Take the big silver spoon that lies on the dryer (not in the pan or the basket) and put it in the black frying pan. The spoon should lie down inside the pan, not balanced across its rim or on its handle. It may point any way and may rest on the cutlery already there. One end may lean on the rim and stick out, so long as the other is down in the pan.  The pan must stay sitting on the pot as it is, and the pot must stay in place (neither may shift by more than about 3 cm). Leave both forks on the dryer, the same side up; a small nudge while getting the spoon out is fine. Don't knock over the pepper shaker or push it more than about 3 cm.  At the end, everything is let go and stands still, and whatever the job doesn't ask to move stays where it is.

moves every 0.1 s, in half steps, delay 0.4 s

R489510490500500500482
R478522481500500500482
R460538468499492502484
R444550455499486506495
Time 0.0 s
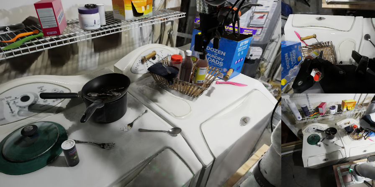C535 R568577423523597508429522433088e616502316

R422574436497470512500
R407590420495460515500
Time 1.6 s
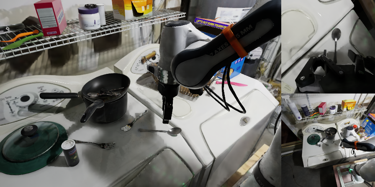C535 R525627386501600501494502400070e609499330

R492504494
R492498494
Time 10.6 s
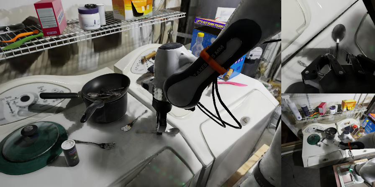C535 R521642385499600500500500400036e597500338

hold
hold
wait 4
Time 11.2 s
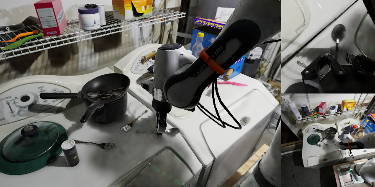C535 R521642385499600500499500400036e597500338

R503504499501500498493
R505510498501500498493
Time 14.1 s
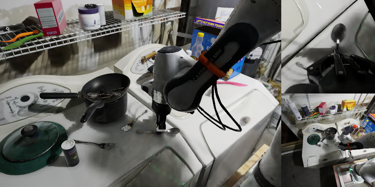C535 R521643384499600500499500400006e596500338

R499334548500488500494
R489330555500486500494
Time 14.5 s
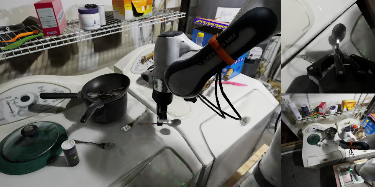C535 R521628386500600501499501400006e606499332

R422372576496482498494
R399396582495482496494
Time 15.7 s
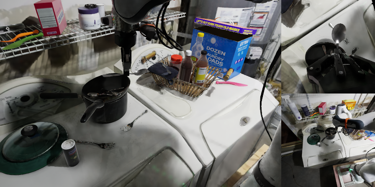C535 R483595412500600502516502401006e583504347

R458534518
R472524511
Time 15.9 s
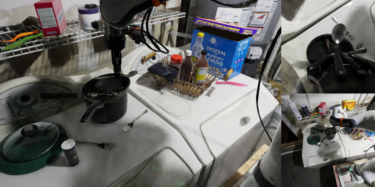C535 R475600415501600501517501401006e575507352

R480510508
R485500508
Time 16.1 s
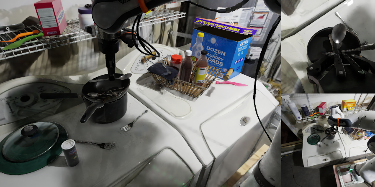C535 R472603416501600501517501401006e571509354

R485494508
R485494508
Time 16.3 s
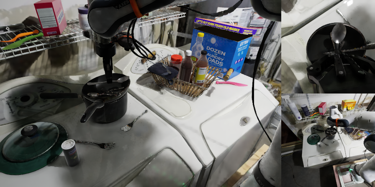C535 R470606417502600500517500402006e568511356

R486494507
R486496507
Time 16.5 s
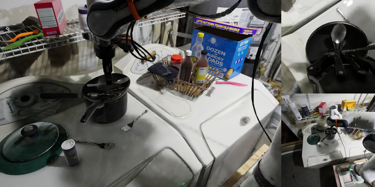C535 R469608417503600500517500402006e568512356

R488496506
R491498505
R495500502
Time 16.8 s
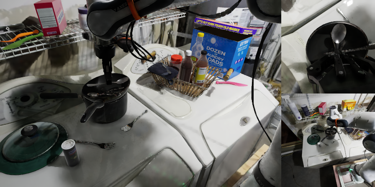C535 R469607417502600500517500402006e568512356

hold
hold
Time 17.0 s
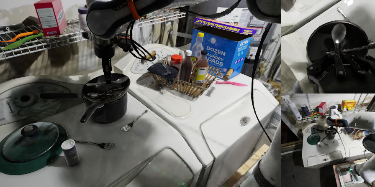C535 R468607418502600500517500402006e567512356

hold
hold
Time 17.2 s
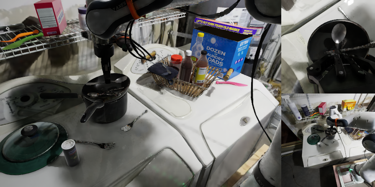C535 R468607418502600501518500402006e567512357

hold
hold
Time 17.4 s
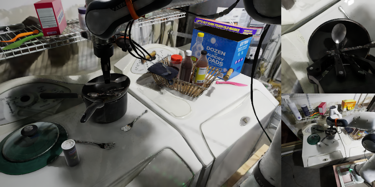C535 R467607418502600501518500402006e567513357

hold
hold
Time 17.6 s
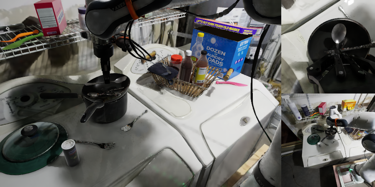C535 R467607418501600500519500402006e567513357

R504512502
R503524504
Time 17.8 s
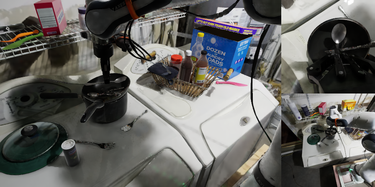C535 R467607418501600500519500402006e567513357

R501534503
R499542502
R499538502
R499530502
R502520501501500503516
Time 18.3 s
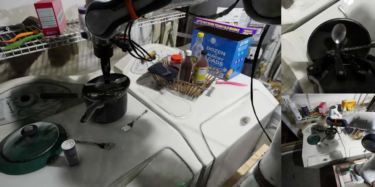C535 R467608418502600500518499402006e566513357

R503512499501500503516
R503508499501500503516
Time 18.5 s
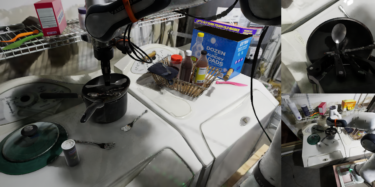C535 R467611418502600499519499402006e565514358

R504506500501500503507
R504490500
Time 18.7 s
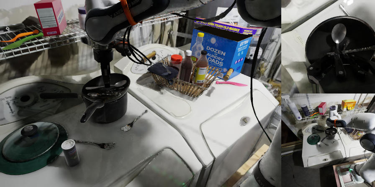C535 R467613419502600499519499402006e565514358

R504476500
R505444498
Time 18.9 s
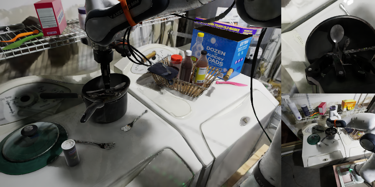C535 R467613419502600499519499402018e564515358

R504414497
R507388495500500500540
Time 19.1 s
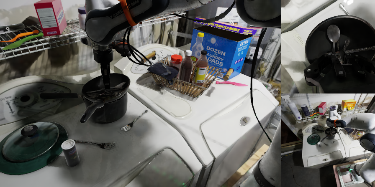C535 R467613419502600499519499402022e564515358

R507374495500500500540
R508388493498500499540
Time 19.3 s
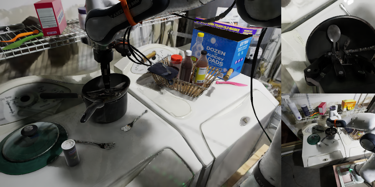C535 R466611419501600500519499402022e565514358

R507406495499500497540
R505436494499500497540
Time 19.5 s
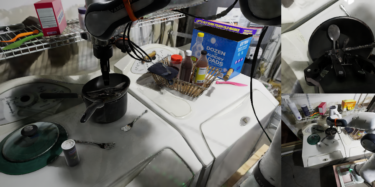C535 R466606419501600500518500402023e566513357

R504458495499500497535
R503480495499500497525
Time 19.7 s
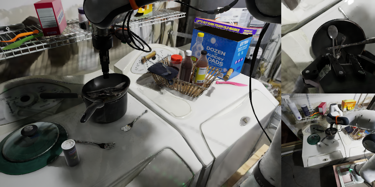C535 R466597419500600500518500402039e568512356

R503490495497500496515
R504494495497500496506
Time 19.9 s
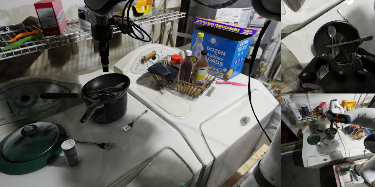C535 R467590419500600500518500402058e569511356

R503496495
R502496496
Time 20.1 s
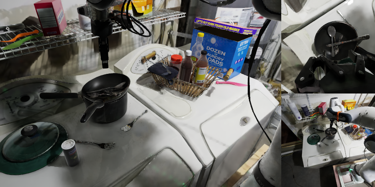C535 R467587419500600501518501402082e569511355

R502498496
hold
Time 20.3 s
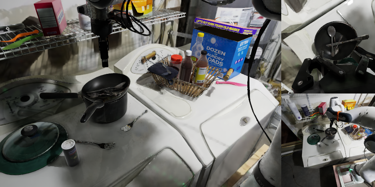C535 R467586419500600500518500402088e569511355

hold
hold
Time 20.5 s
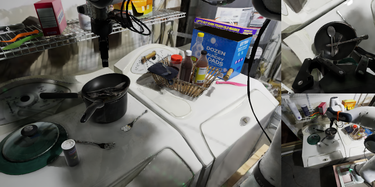C535 R467586419500600500519500402088e569511355

hold
hold
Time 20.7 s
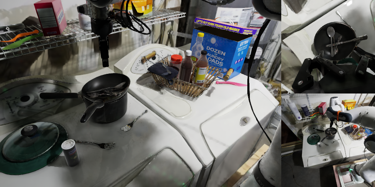C535 R467586418501600500519500402088e569511355

hold
hold
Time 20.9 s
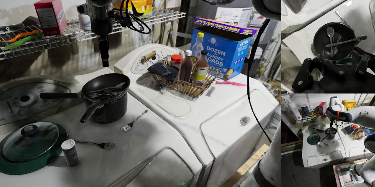C535 R467586418501600499519499402088e569511355

hold
hold
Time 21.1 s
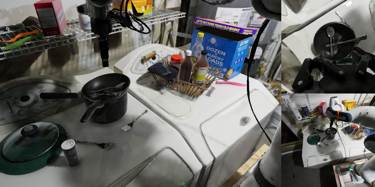C535 R467586418501600499519499402088e569511356

hold
hold
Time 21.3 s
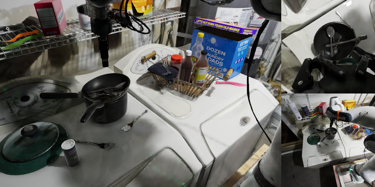C535 R467586418501600499519499402088e569511356

hold
hold
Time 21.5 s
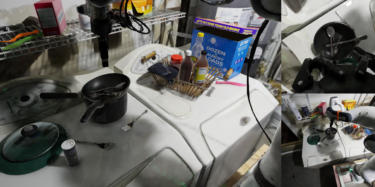C535 R467586418501600499519499402088e569511356

hold
hold
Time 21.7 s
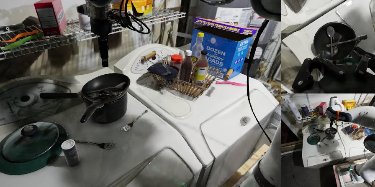C535 R467586418501600499519499402088e569511356

hold
hold
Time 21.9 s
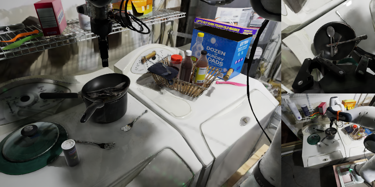C535 R467586418501600499519499402088e569511356

hold
hold
